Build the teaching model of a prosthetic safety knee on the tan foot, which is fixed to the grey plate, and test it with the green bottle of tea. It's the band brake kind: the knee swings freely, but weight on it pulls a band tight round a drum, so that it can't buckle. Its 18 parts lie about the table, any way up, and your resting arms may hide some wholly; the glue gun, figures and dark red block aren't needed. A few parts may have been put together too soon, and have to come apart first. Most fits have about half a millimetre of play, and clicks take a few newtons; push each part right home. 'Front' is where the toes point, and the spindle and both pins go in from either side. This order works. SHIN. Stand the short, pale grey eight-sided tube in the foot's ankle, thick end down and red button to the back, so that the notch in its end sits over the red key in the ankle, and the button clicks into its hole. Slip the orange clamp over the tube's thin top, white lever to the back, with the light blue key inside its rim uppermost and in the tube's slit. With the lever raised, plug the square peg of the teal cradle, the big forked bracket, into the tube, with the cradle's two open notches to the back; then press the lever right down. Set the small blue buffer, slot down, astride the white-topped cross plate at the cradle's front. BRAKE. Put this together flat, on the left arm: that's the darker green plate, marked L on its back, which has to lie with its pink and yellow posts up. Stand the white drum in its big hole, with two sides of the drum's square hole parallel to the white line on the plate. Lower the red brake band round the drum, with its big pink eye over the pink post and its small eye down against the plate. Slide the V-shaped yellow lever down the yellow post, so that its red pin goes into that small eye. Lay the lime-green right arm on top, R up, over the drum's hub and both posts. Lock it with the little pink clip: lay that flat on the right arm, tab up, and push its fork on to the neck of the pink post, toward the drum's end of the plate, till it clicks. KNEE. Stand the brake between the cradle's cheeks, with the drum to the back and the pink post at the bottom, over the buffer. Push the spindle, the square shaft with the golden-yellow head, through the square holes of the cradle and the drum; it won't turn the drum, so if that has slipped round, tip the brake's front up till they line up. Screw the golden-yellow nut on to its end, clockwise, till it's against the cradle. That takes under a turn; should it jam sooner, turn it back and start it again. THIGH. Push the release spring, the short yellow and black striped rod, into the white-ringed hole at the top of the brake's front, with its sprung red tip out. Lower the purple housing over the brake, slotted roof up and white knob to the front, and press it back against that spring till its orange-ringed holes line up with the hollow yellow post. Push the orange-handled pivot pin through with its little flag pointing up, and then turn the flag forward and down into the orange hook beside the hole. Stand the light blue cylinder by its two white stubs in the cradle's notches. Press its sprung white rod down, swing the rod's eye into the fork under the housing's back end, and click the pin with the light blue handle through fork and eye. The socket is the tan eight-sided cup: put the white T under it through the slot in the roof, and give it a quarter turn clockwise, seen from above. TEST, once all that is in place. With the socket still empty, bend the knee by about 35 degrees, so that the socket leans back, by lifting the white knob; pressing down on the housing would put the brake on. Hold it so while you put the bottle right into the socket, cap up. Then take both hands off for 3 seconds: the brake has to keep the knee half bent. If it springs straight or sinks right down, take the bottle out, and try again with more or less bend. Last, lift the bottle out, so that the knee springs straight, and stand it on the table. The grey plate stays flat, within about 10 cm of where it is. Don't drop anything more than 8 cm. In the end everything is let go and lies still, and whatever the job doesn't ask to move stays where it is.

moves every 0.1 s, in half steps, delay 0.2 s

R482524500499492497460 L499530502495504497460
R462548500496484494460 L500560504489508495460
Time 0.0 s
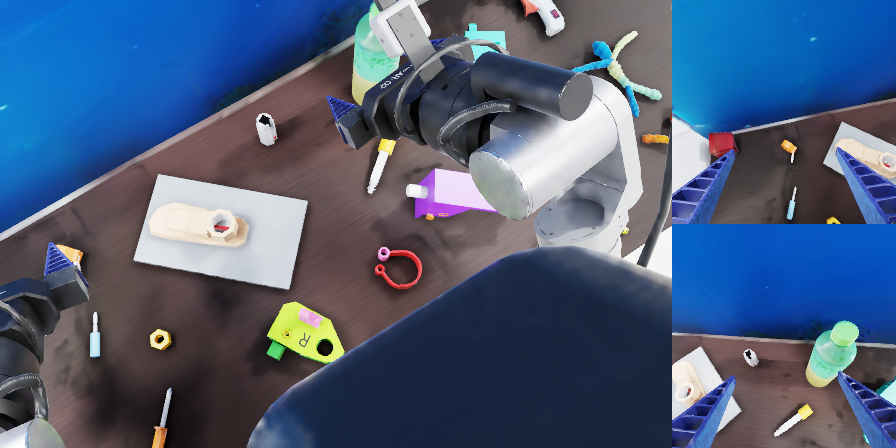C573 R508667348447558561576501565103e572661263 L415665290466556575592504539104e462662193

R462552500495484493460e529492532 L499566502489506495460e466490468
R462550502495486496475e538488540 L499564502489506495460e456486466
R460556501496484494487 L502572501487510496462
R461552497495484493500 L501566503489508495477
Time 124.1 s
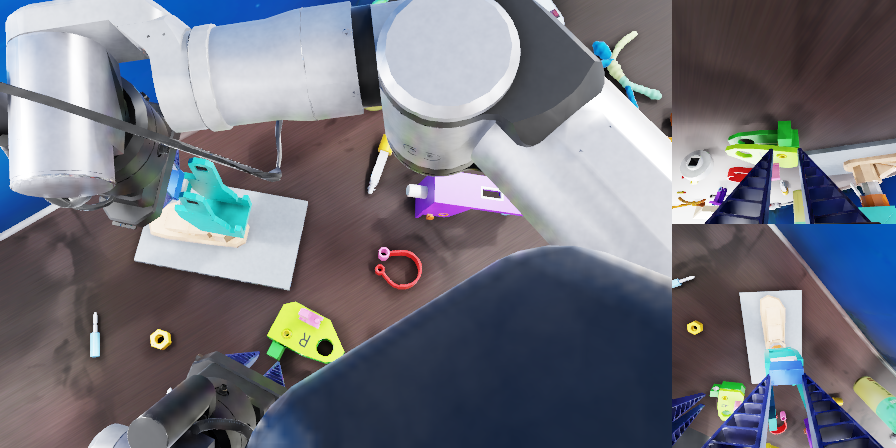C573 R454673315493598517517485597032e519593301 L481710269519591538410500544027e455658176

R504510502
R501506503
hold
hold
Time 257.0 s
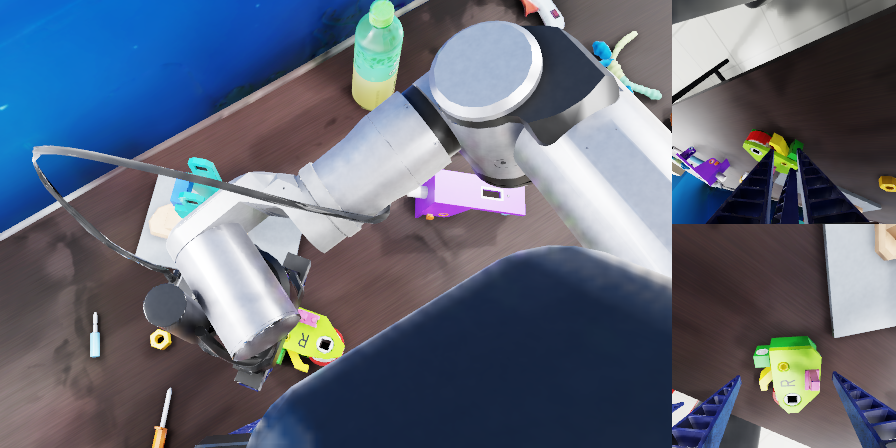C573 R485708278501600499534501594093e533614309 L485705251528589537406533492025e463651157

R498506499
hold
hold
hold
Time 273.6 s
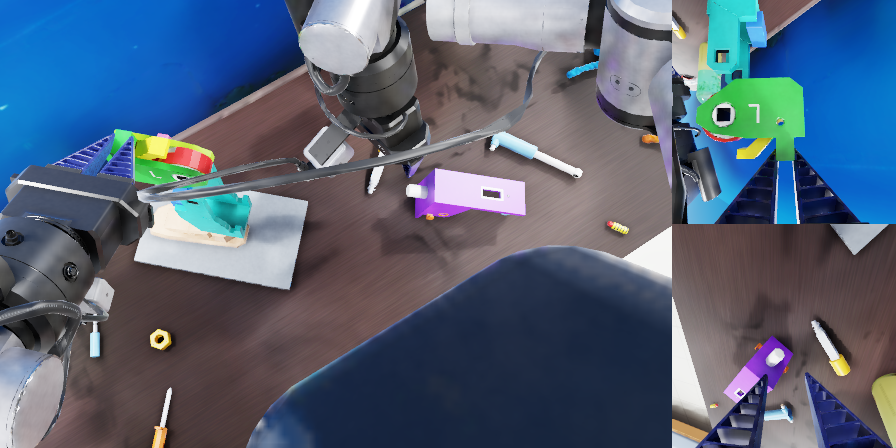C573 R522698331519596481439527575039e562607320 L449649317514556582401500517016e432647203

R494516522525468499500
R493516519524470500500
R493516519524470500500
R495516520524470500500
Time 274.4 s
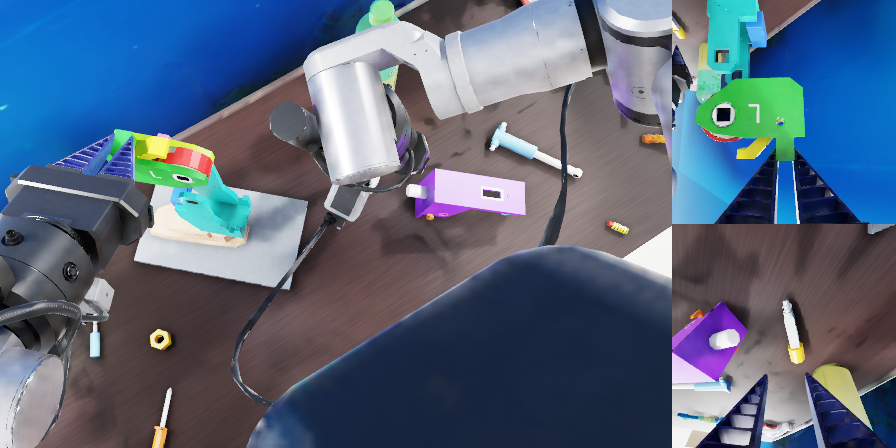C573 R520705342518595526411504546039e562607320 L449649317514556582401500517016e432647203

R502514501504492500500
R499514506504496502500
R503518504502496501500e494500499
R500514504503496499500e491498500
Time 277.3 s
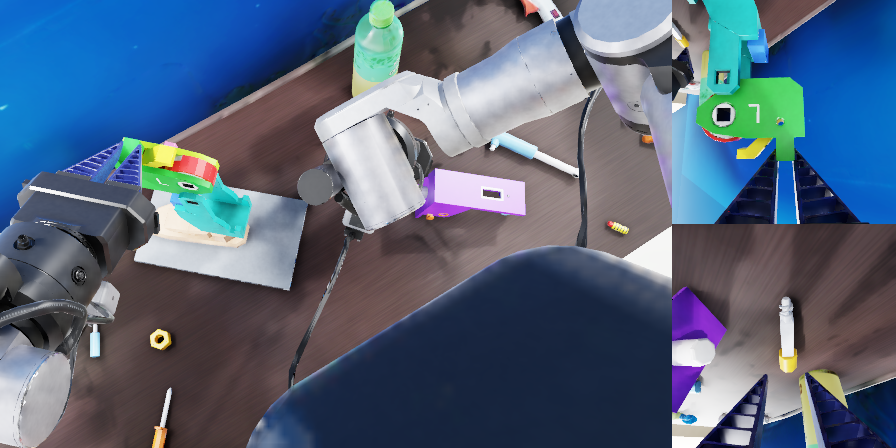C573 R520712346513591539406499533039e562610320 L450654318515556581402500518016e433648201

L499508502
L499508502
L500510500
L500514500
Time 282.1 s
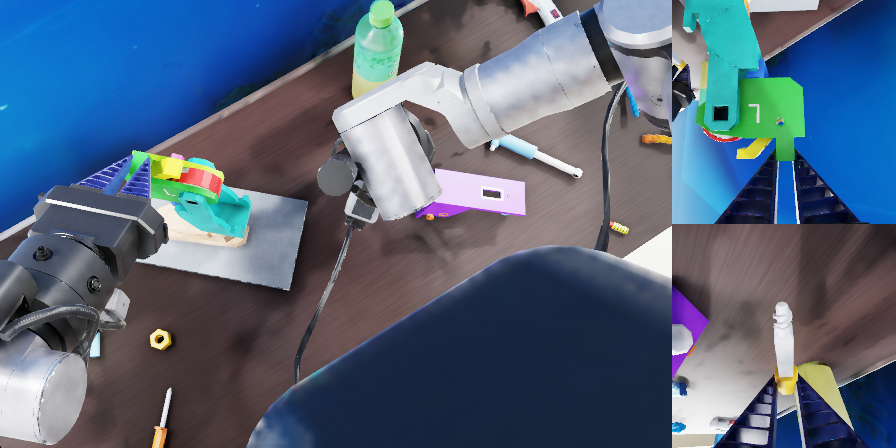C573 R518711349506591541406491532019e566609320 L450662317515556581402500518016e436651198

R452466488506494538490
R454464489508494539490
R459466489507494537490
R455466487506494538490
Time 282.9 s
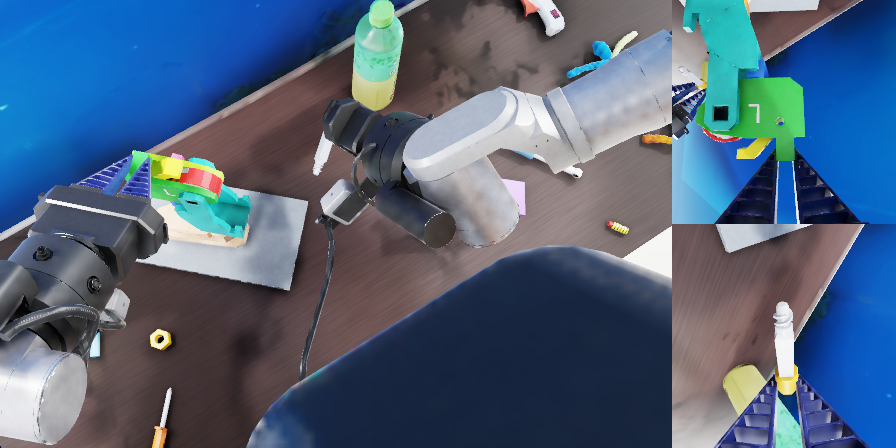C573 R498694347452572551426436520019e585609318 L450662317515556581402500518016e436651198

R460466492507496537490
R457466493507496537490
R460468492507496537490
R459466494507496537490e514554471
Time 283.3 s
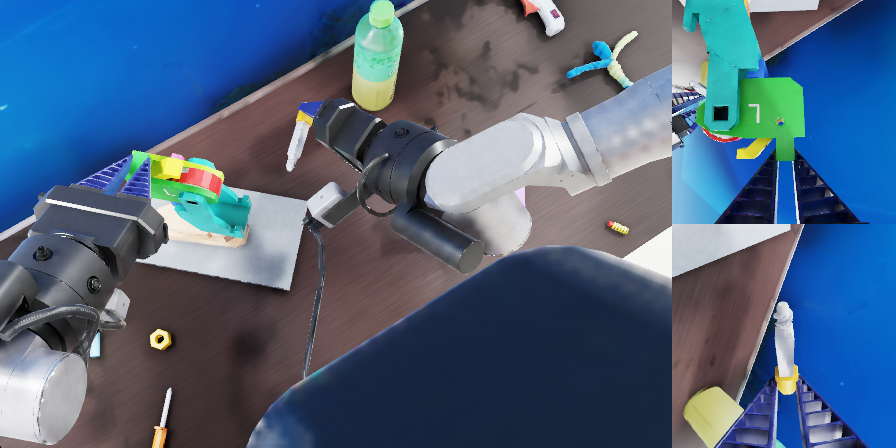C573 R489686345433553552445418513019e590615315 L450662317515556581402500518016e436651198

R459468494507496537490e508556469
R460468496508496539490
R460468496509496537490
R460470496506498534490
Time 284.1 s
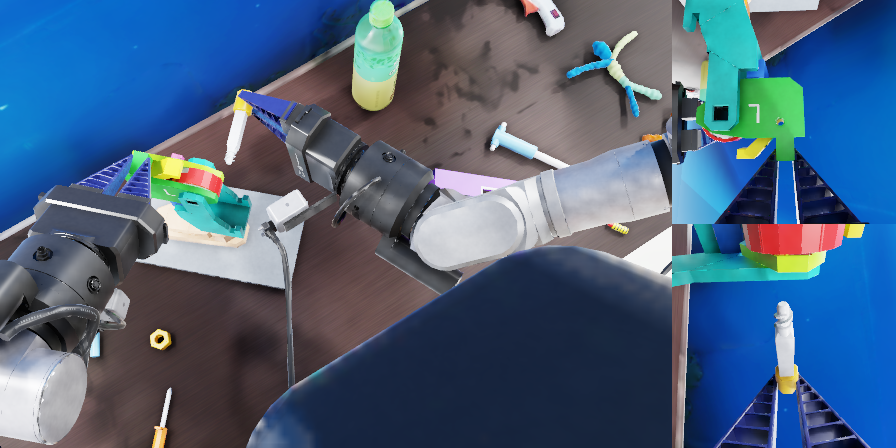C573 R472672342414506550494400501019e588634305 L450662317515556581402500518016e436651198

R483492503
R485492504503500504490
R484492501
R484494501500500504490
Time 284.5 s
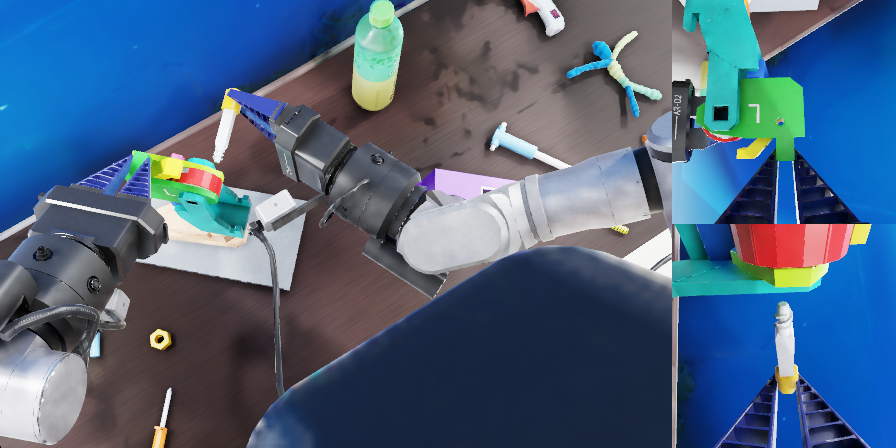C573 R469672342414503550497400501019e585637304 L450662317515556581402500518016e436651198

R486492502
R490494502
R495494502
R496496503
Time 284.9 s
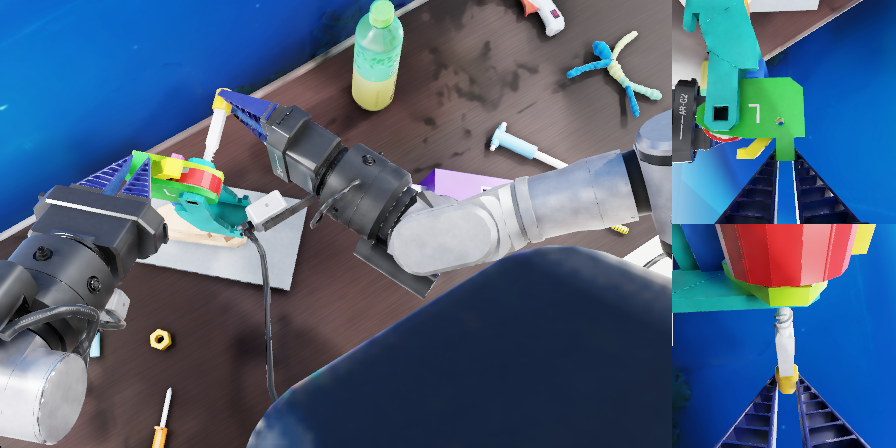C573 R466671342413501550499400500019e583638303 L450662317515556581402500518016e436651198

R498496504
R498496504
R496496503
R497496501
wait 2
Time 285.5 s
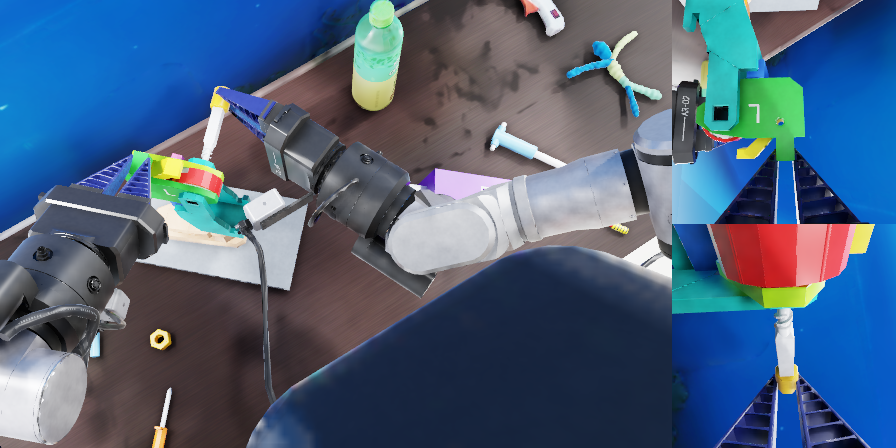C573 R466671342413501550499400500019e582638303 L450662317515556581402500518016e436651198

hold
R500498500502500501490
R500498500503500504490
R499500497
R499502493
R500502491
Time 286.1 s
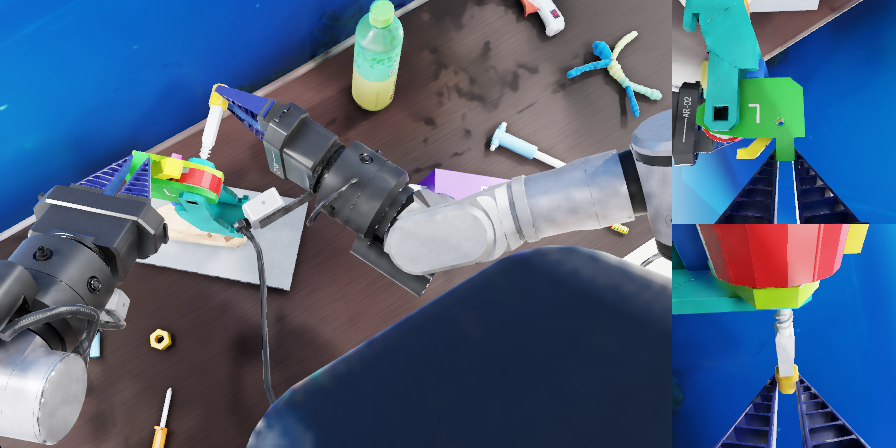C573 R466670342413499550501400499019e582638303 L450662317515556581402500518016e436651198

R498500490
R498502490
R498502490
R498502490
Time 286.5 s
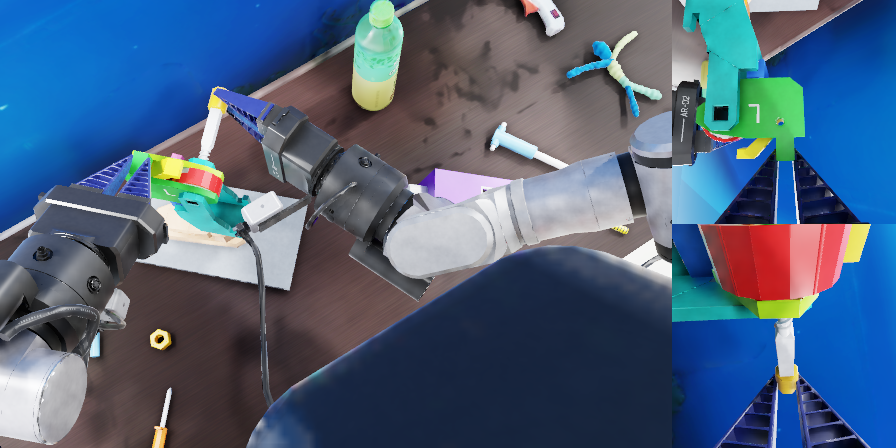C573 R465670341414499550500400499019e582639303 L450662317515556581402500518016e436651198

R498500490
R499500488
R501500489
R498502490
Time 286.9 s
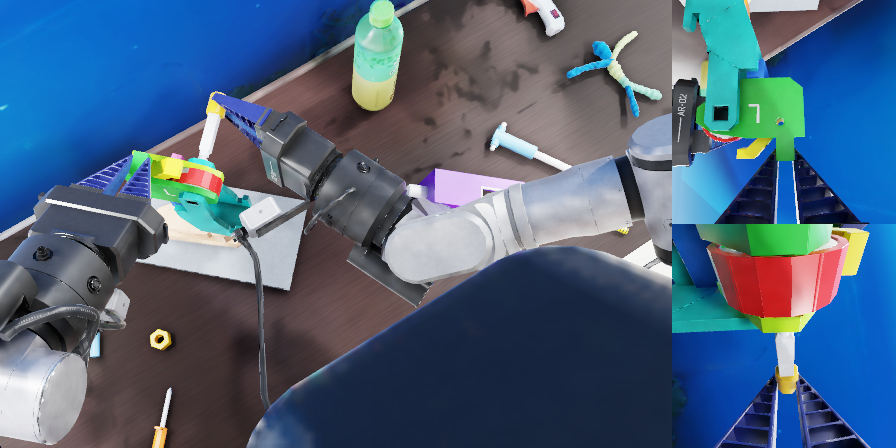C573 R465670340414499550500400499019e582639303 L450662317515556581402500518016e436651198

R498502490
R498500490
R500500491
R498500490
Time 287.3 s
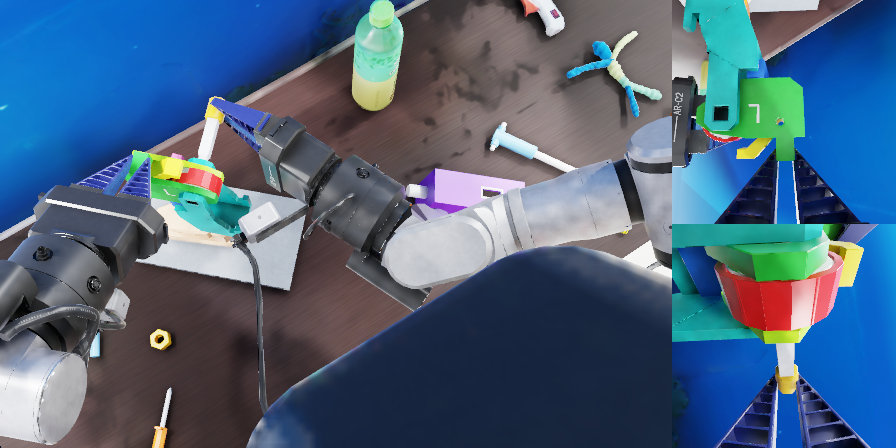C573 R465670338414499550500400499019e582640302 L450662317515556581402500518016e436651198

R499502488
R498500490
R499500493
hold
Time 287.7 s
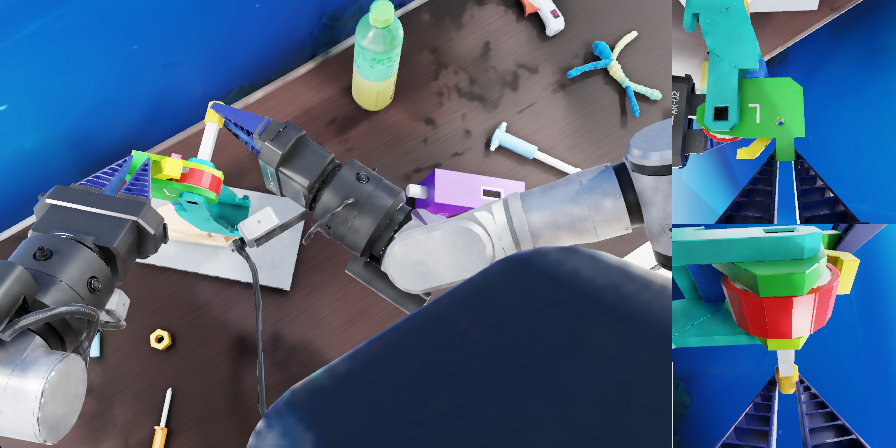C573 R465670337414499550500400499019e582640302 L450662317515556581402500518016e436651198

hold
hold
hold
hold
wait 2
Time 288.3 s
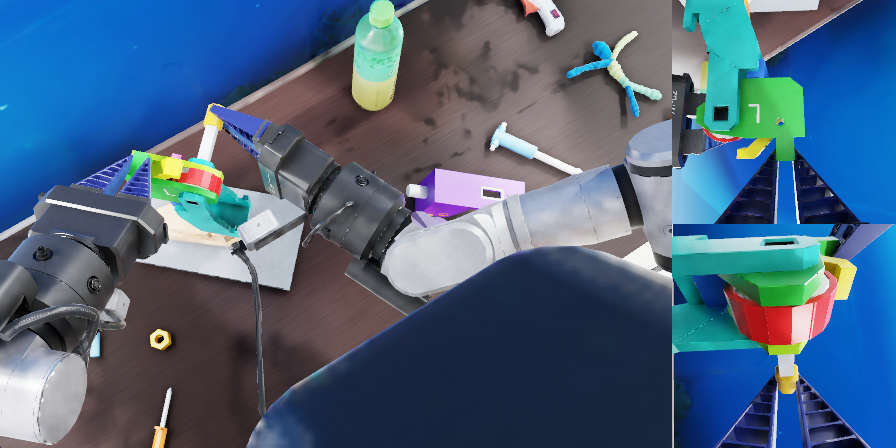C573 R465670336413499550501400499019e582640301 L450662317515556581402500518016e436651198

hold
R499502502
R498502504499498497490
R498500499
R500500496
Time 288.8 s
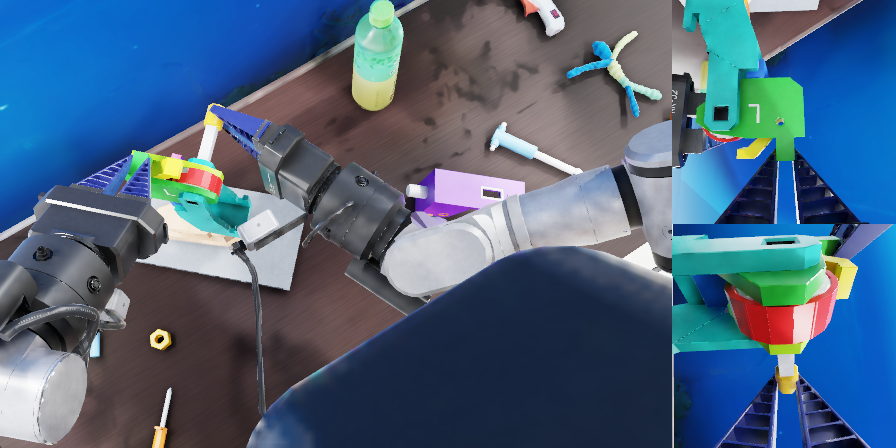C573 R465670336413499550501400499019e582640301 L450662317515556581402500518016e436651198

R499500493
R499500493
R499500493
R497502492
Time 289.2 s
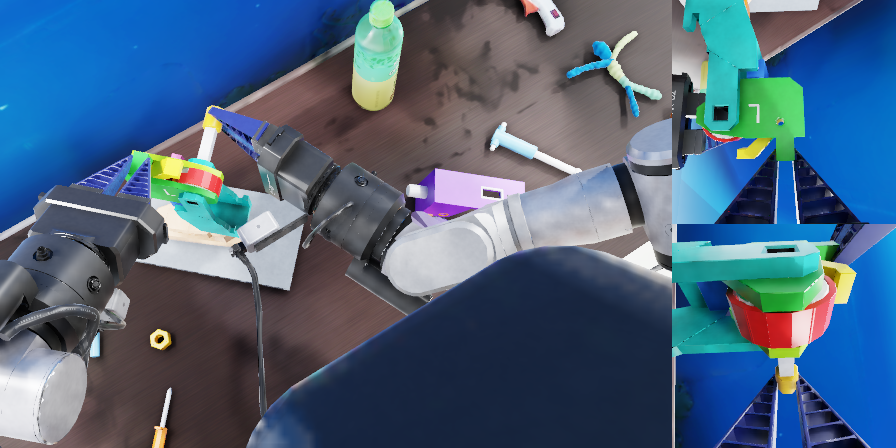C573 R464670335413500549500400499019e582640302 L450662317515556581402500518016e436651198

R497500492
R499500493
R499500488
R497500488
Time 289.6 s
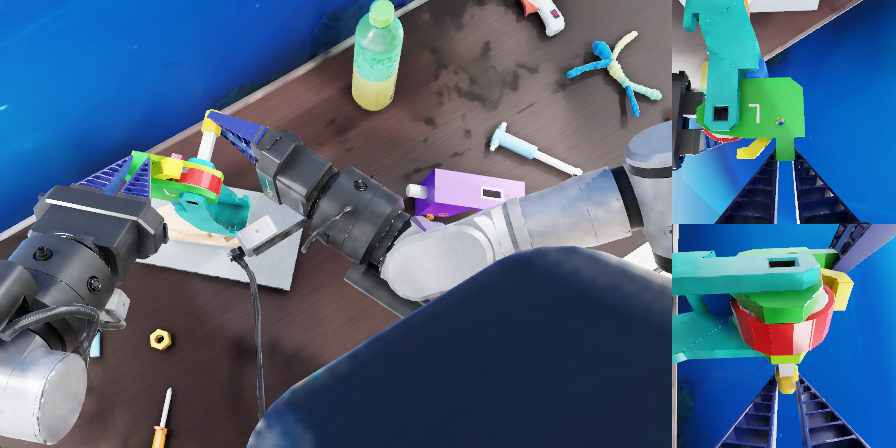C573 R464670334413500549500400499019e582640301 L450662317515556581402500518016e436651198

R496502485
R495502482
R495500482
R496500485
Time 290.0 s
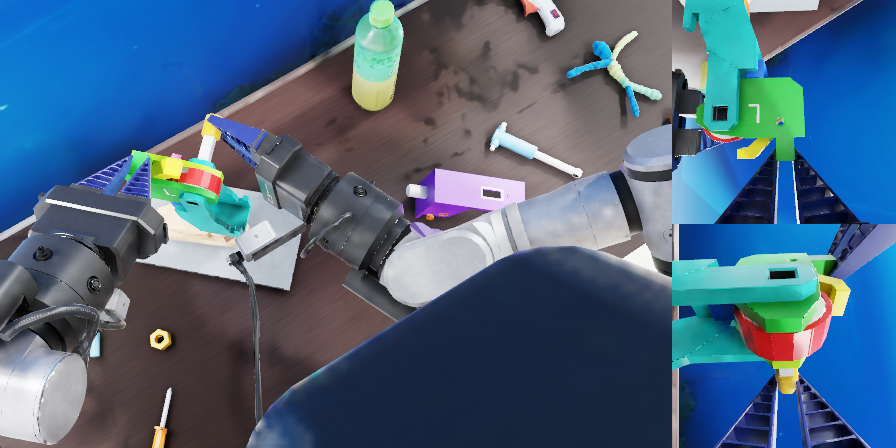C573 R464670332413500550500400499019e581641301 L450662317515556581402500518016e436651198

R497500488
R495500487
R497500488
R497500488
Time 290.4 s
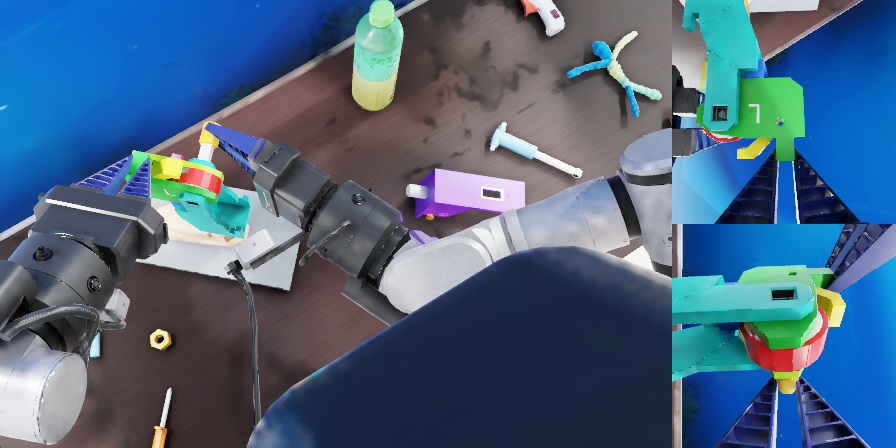C573 R464670330413500550500400499019e581642300 L450662317515556581402500518016e436651198

R496500489
R496500489
R496500489
R497500488
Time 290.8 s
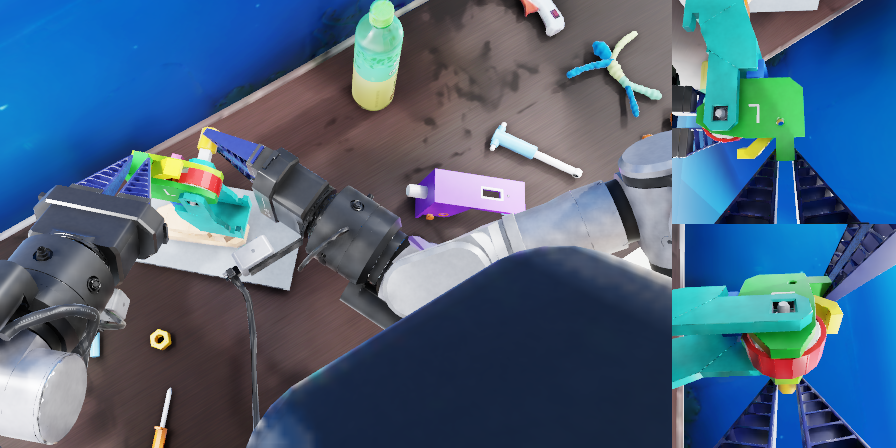C573 R463670329413500550500400499019e581642300 L450662317515556581402500518016e436651198

R497500488
R496500489
R497500492
R498500490
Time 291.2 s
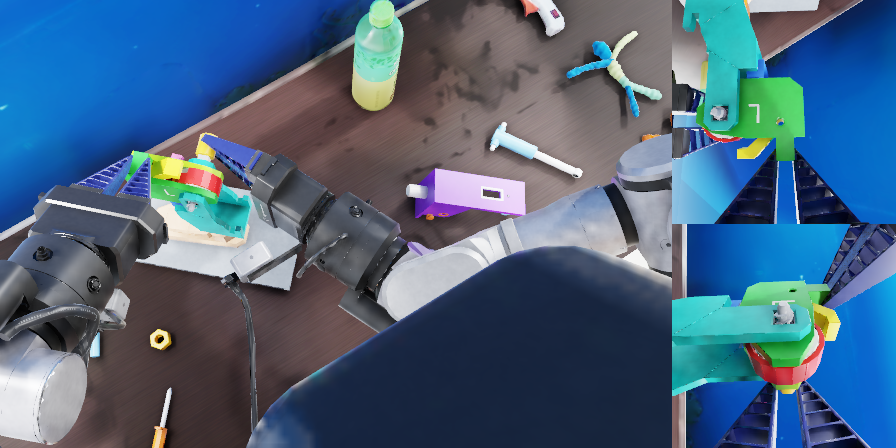C573 R463670327413500550500400499019e581643299 L450662317515556581402500518016e436651198

R498500490
R498500490
R498500495
R497500496
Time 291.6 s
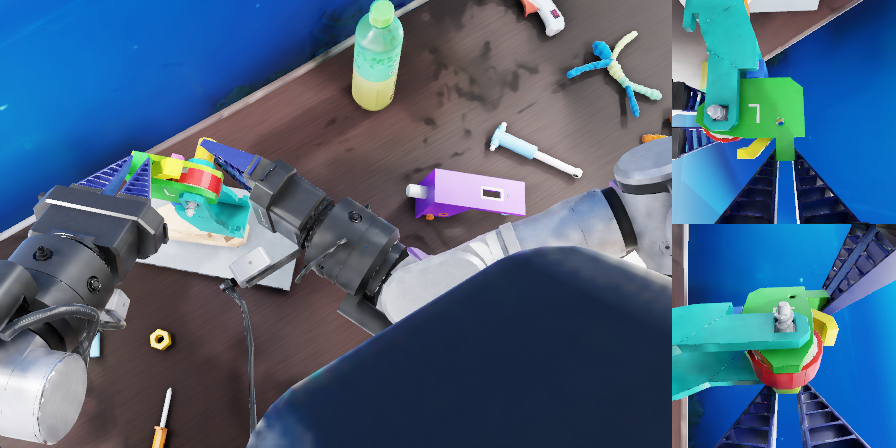C573 R463670325413500550500400499019e581643298 L450662317515556581402500518016e436651198

hold
hold
hold
R499500497
R500500496
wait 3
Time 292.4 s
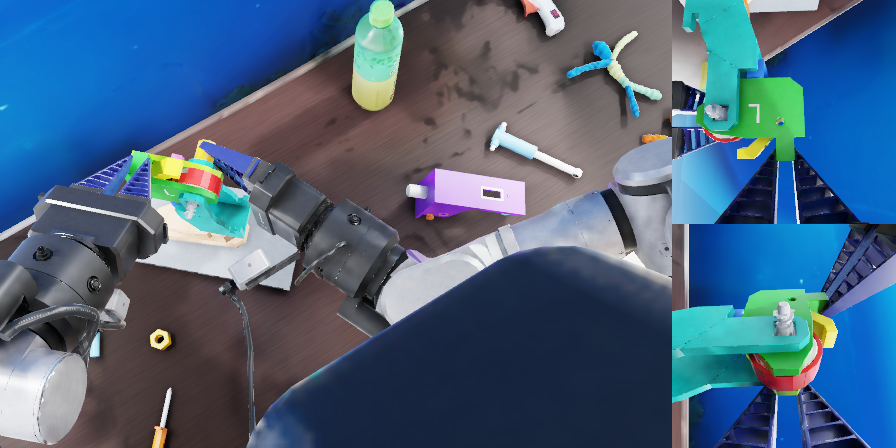C573 R463670325413500550500400499019e581644298 L450662317515556581402500518016e436651198

hold
R501500498500500500514 L500500500500500500523
R501500498500500500508 L500500500500500500523
R500500500500500500506 L500500500500500500519
R501502503
hold
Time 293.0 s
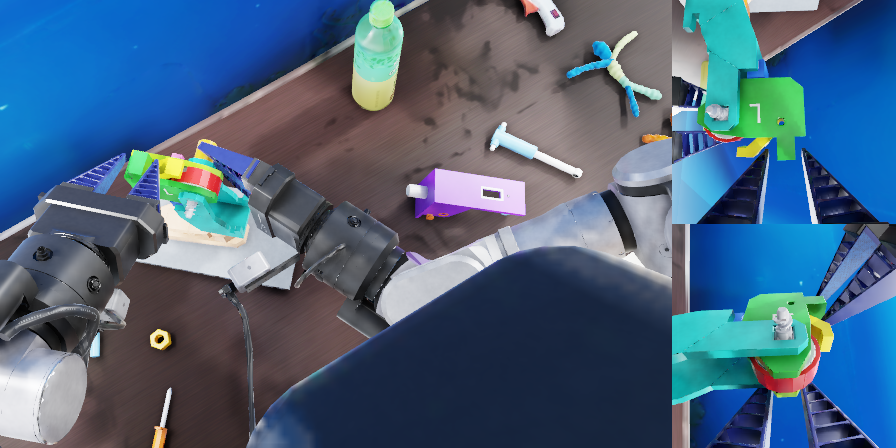C573 R463670324413500549500400500028e581644298 L450662317515556581402500518036e436651198

hold
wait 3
R500500500500484500500 L498494490
R498500499500466500500 L496486480
R503502504501478498500 L493492483
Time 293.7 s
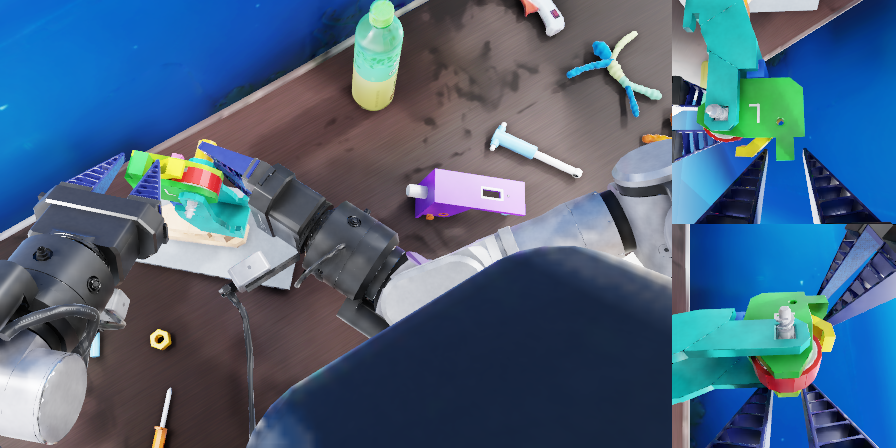C573 R462671324412500548500400500028e581643299 L450662317515556581402500519037e436651198

R501502503501482498500 L493492483
R498500495500474500500 L493492481
R502502505504476497500 L493490481
R501504503502488496500 L496496489
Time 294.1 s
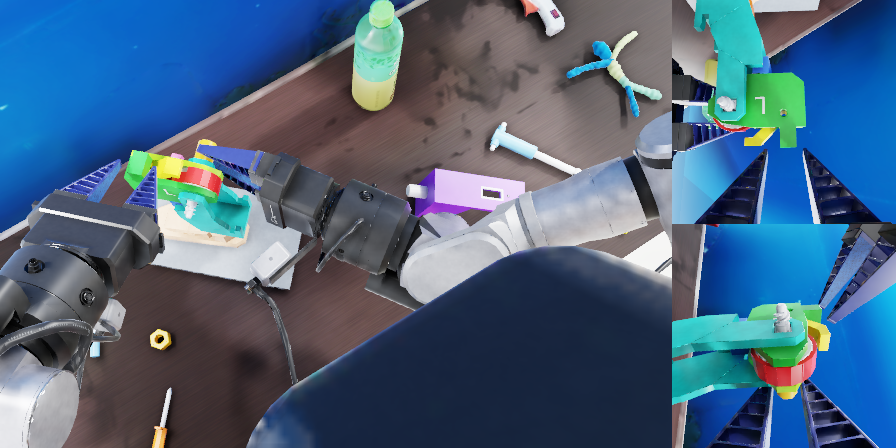C573 R462670323405499530501400501027e584637304 L449660314516556582402500519037e436650195

R500502500501490498472 L495496491
R500502500500486500472 L494496488
R500502504501484498481 L493496488
R501500503501484498481 L494496488
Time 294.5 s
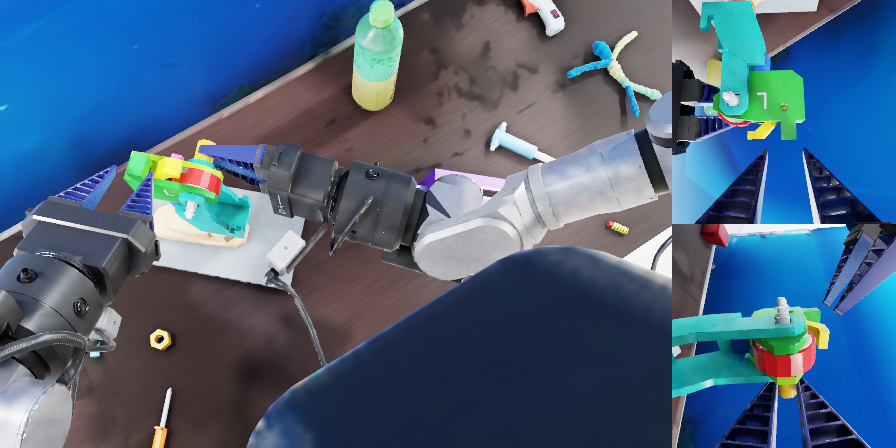C573 R462670323402500520500400500020e584632307 L449658312516556582402500519037e435650194

R501500503503486499481 L494496488
R501500503503490499490 L495498491
L496500494
L497502496
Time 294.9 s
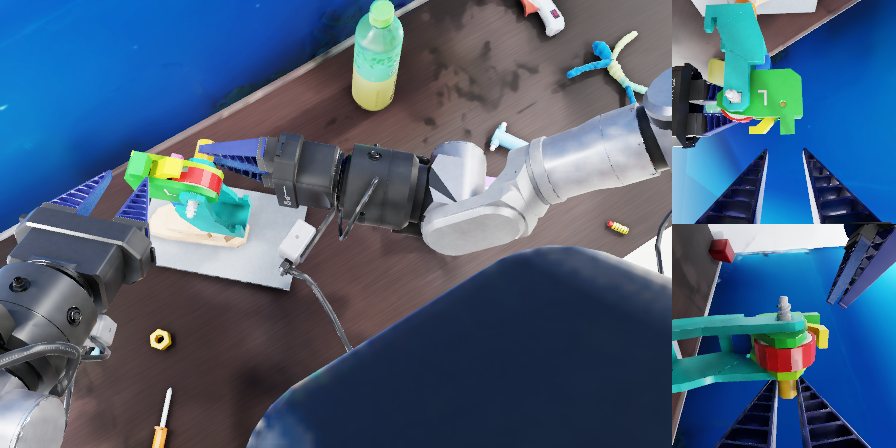C573 R462671323400500509500400500020e583628310 L449657310516556582402500519037e434649192

L496502498
L496502498
L496502498
L496502498
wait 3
Le522516510
Le546530520
Le558536528
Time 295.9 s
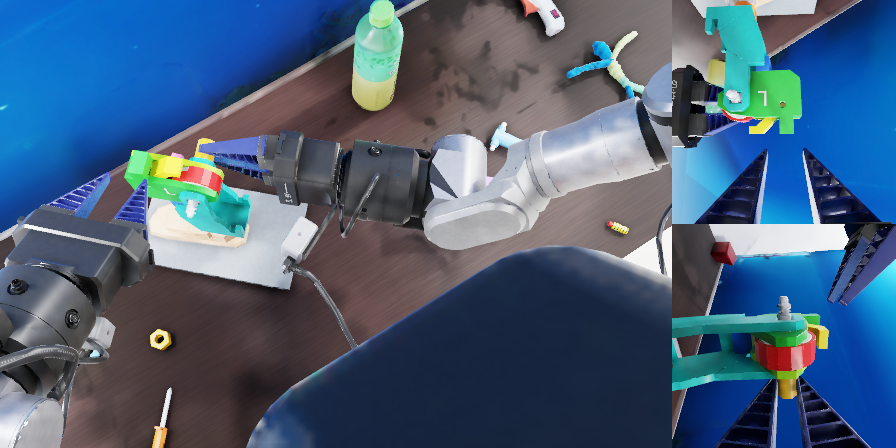C573 R462671323400500508500400499020e582627311 L448657310515556581402500519037e435650192

Le559532530
Le567532536
Le574530540
hold
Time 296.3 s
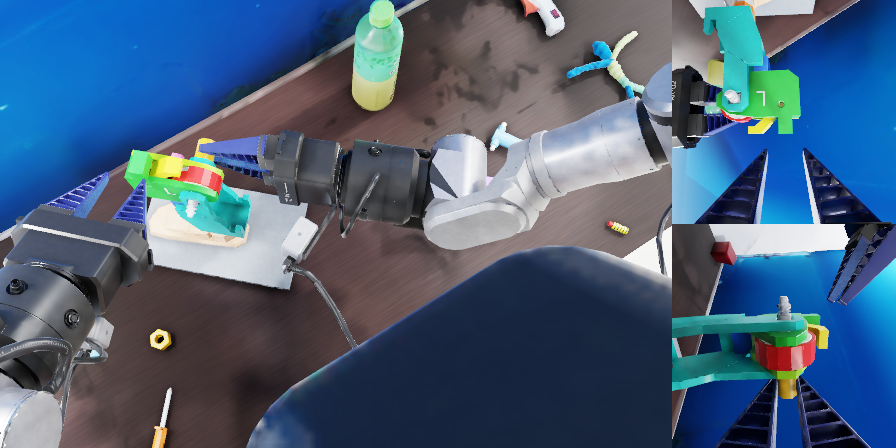C573 R462671323400500508500400499020e582627311 L448657310515556581402500519037e443655196

L501504498
L501504498
hold
hold
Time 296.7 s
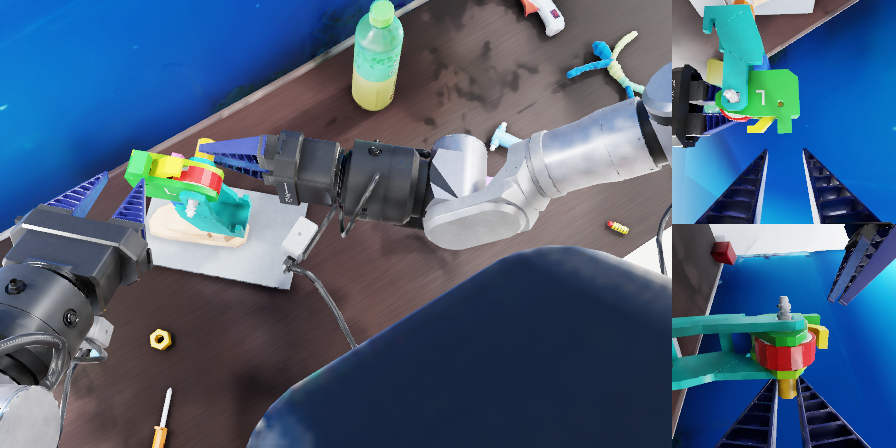C573 R462671323400500508500400499020e582627311 L448656310515556582402500518037e449658199

hold
hold
hold
hold
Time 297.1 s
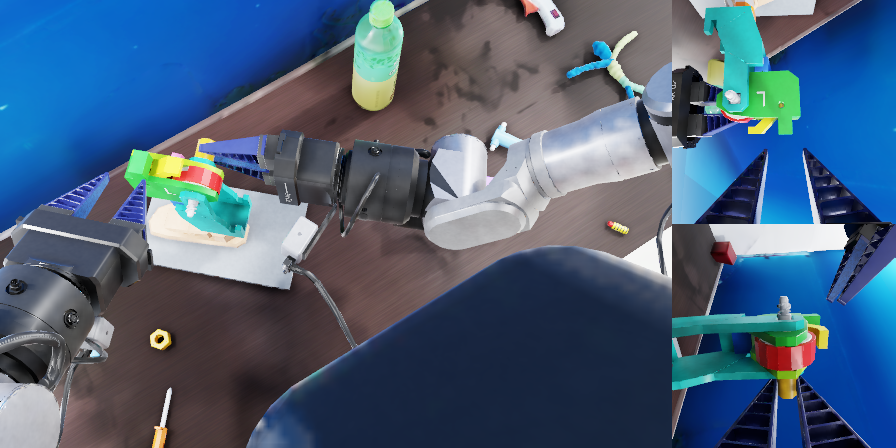C573 R462671323400500508500400499020e582627311 L448657310515556581402500518037e452658200

hold
hold
L472508502497508505500
L445514505496516509500
L432514507496514509500
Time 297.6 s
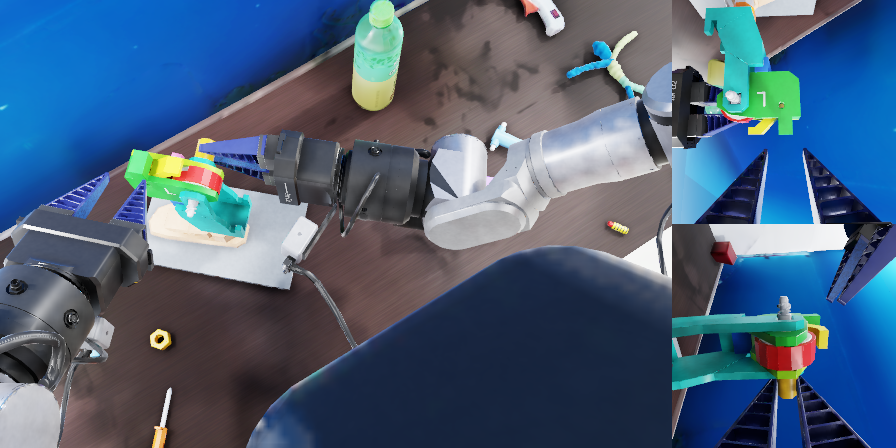C573 R462671323400500508500400499019e582627311 L448657310515556581402500518037e452659200

L457508506497508505500e457478502
L467506504497506505500e467480500
L470508503497508505500
L470508503498508504500
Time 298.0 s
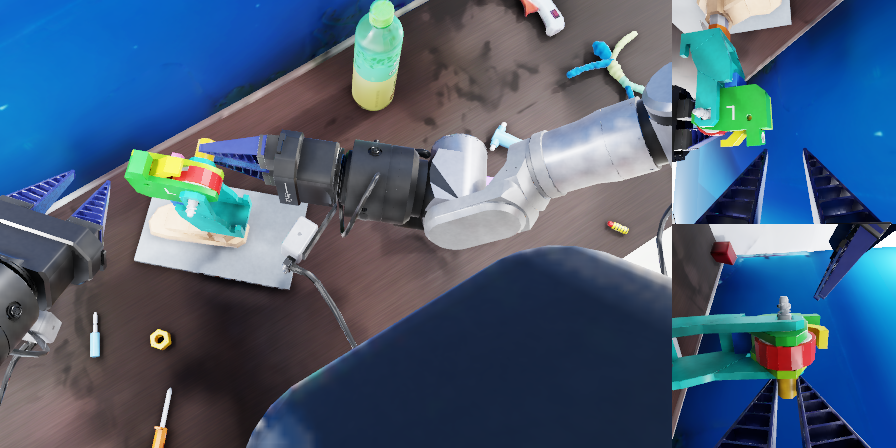C573 R462671323400500508500400499019e582627311 L438660311520559578404495529037e442654202

L474506503498506504500
L479502503
L483500503499504502500
L484502501
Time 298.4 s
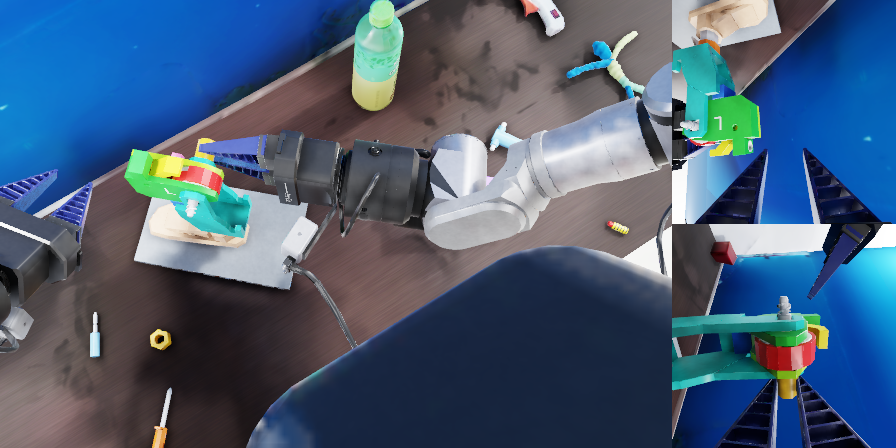C573 R462671323400500508500400499019e582627311 L432661311522561576406492534037e437651203

L487502500498504504500
L487502500
L488502503499504502500
L491502500
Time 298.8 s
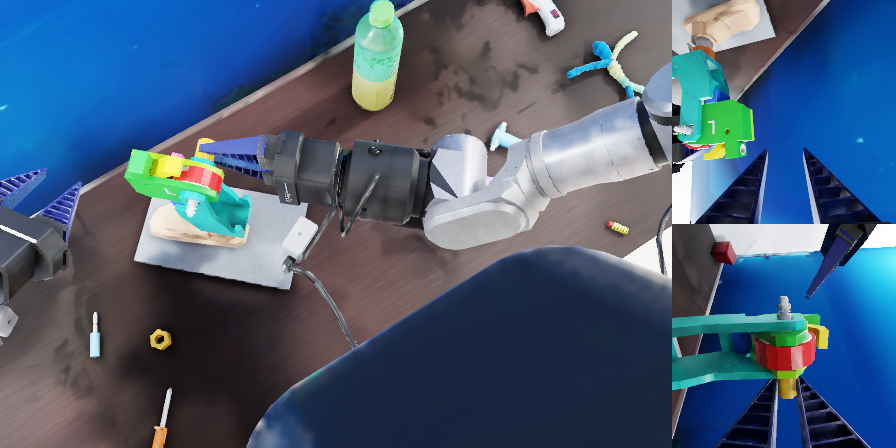C573 R462671323400500508500400499019e582627311 L430662312523562575407491536037e435649204

L496500500
hold
hold
hold
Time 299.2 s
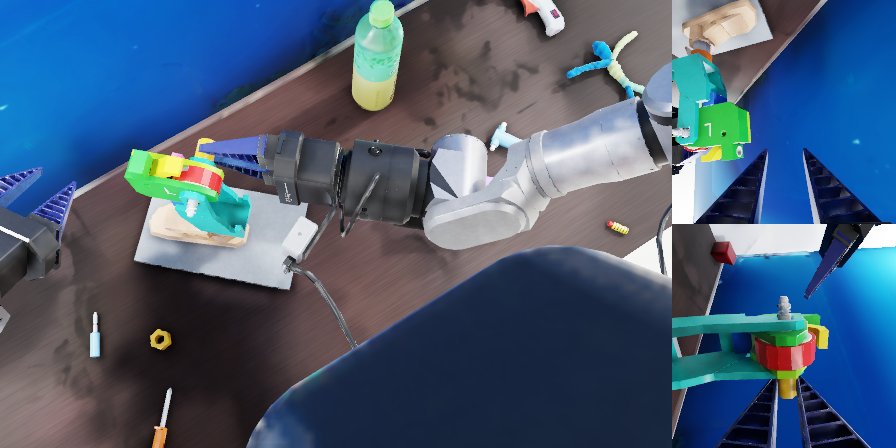C573 R462671323400500508500400499019e582627311 L428662312524562574408491537037e434649204

L503504499498502504500e500500500
L512518499497510512500e499498502
L524536496493522523500e499498506
L535554492489532532500e499498511
L542566487485540540500e499496515
L544576481483546545500e499496517
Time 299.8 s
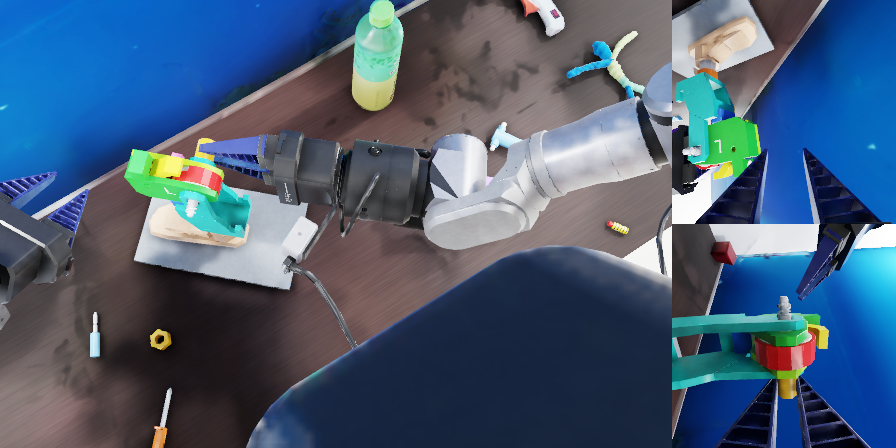C573 R462671323400500508500400499019e582627311 L431667311524568570414481548037e434648205

L542582473482554547500e499494517
L539584465479558548500e499494520
L531582459478560550500e499494520
L524576458479564548500e499494520
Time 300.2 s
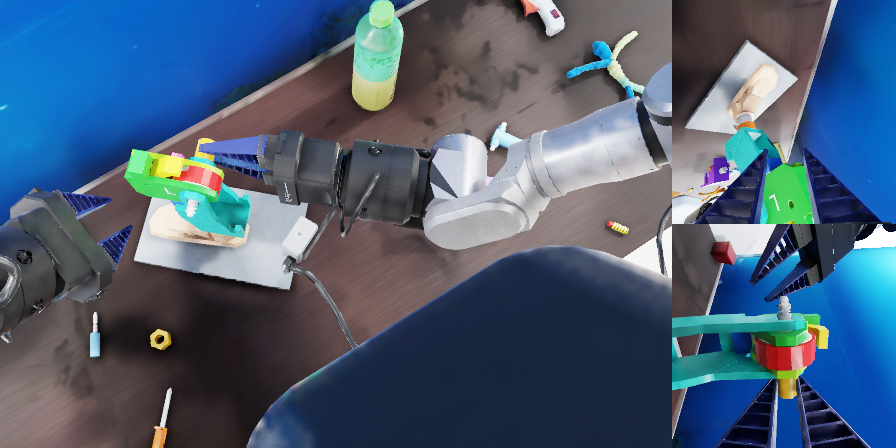C573 R462671323400500508500400499019e582627311 L439683307521582553446465576037e434647208

L514568456479562543500e499494517
L508560455479556539500e499494515
L502550459482550533500e500496513
L499538466484542528500e499496511
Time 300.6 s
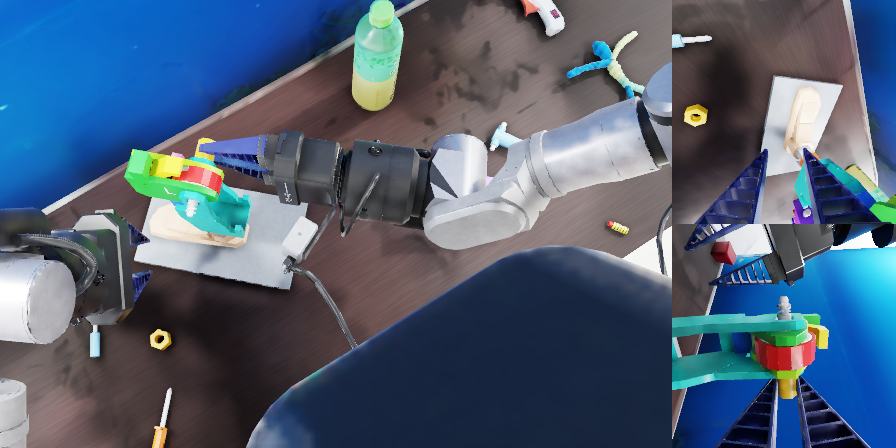C573 R462671323400500508500400499019e582627311 L443696299511593535492466594037e434646212

L495526473488532521500e500496509
L497516483492518512500e499498506
L499508493496506505500e501498503
L498502499
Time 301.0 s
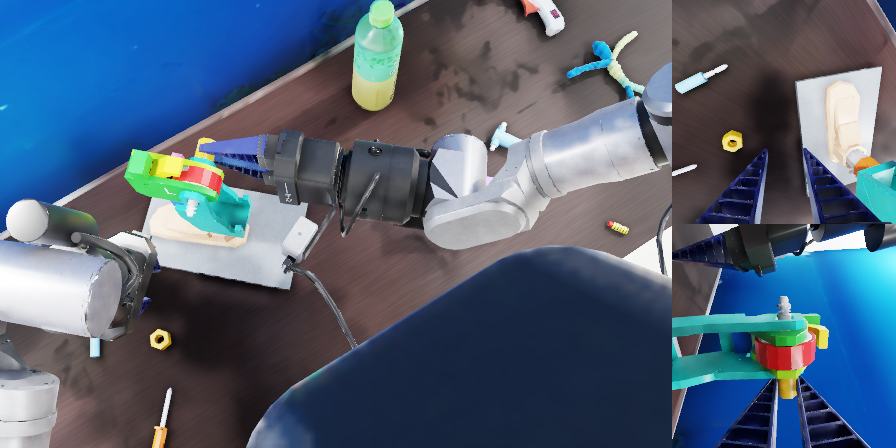C573 R462671323400500508500400499019e582627311 L443704292500598522529479593037e434646214

hold
hold
hold
hold
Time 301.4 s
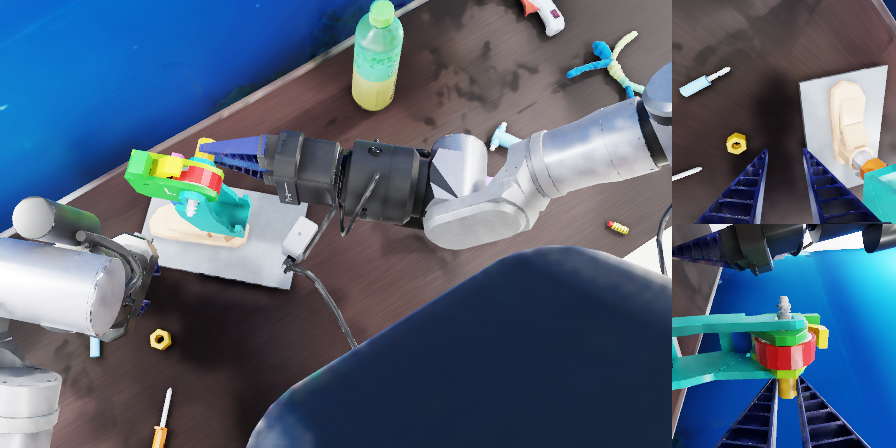C573 R462671323400500508500400499019e582627311 L443705291499598521530480593037e434645214

L503504470489500499500
L503506448480500499500
L503506448480500499500
L501506461485500499500e474478499
L502510472489502499500e470474497
L496514480492502503500
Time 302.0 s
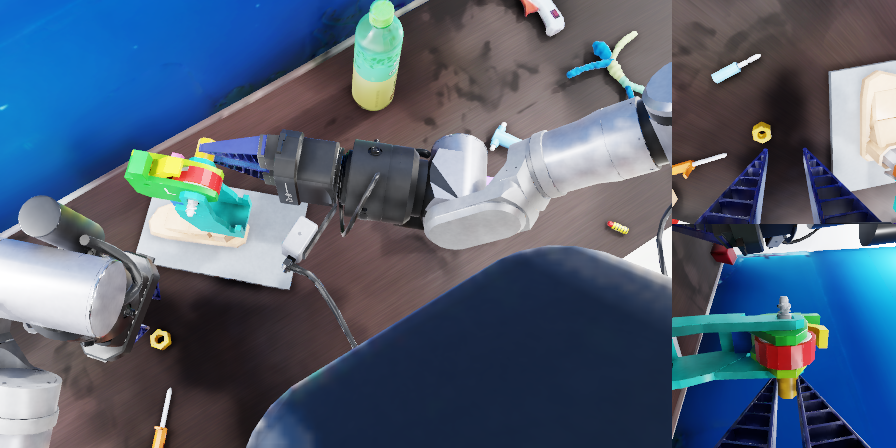C573 R462671323400500508500400499019e582627311 L444706282500600509530492595037e433645214

L502516486
L501512489496500500500
L501512489e480482499
L501512489496500498500e478476500
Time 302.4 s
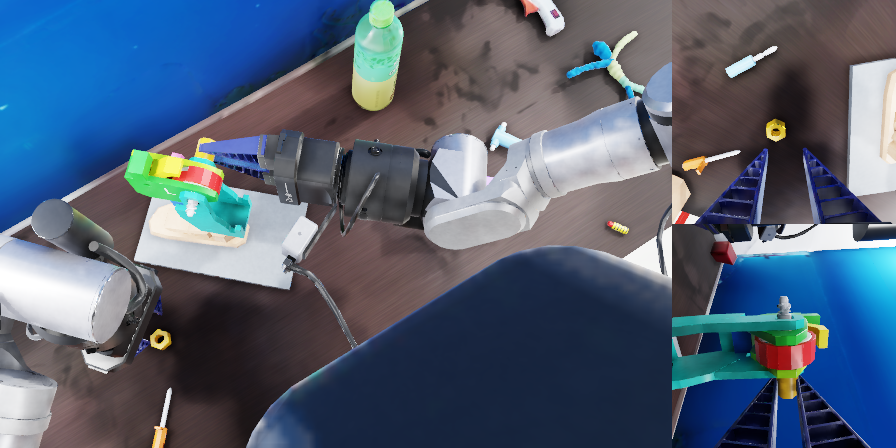C573 R462671323400500508500400499019e582627311 L443708279499600504531497595037e430642214

L496510489
L502510492496500500500
L501508494
L502504496e490488502
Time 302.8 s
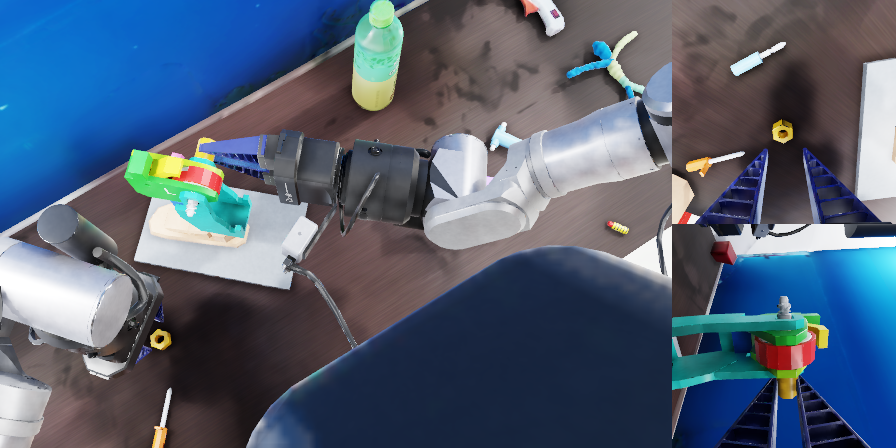C573 R462671323400500508500400499019e582627311 L444710277500600502531498595037e427639214

Le488488501
hold
hold
hold
